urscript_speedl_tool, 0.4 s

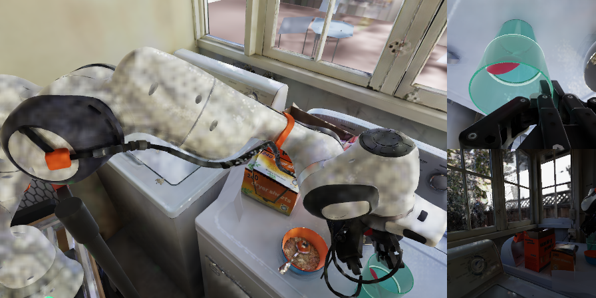R 356 550 255, 35 94 -6, 5 4 100, 4. Camera 685, 0 67 74, 100 0 0

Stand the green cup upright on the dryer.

speedl(in_tool([-0.003, -0.001, -0.006, 0.00, 0.00, 0.00]), a=5)
rq_move(158)
